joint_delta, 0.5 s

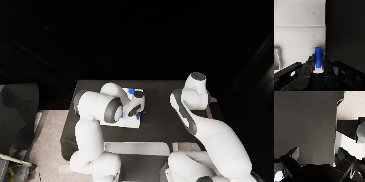R joints -1 -41 0 -154 0 111 45, 320 -251 308, -3 1 -100, -100 1 3, 85. L joints -5 19 -20 -143 20 160 -82, 411 29 33, 0 0 -100, -9 -100 0, 13. Camera -154 41 1202, 57 0 -82, 0 -100 0

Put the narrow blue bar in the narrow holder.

L597413471442415478644487
